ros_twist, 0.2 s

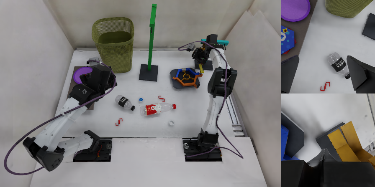R 563 -368 84, 49 22 -84, 80 -50 34, 0. L 271 236 263, 83 18 -53, 29 -95 12, 90. Camera -190 44 943, 50 -1 -87, -1 -100 0

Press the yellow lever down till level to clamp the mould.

right_twist: {linear: {x: 0.005, y: -0.002, z: -0.044}, angular: {x: -0.01, y: -0.01, z: -0.01}}
right_gripper: {position: 0.000}
left_twist: {linear: {x: 0.000, y: 0.000, z: 0.000}, angular: {x: 0.00, y: 0.00, z: 0.00}}
left_gripper: {position: 0.090}
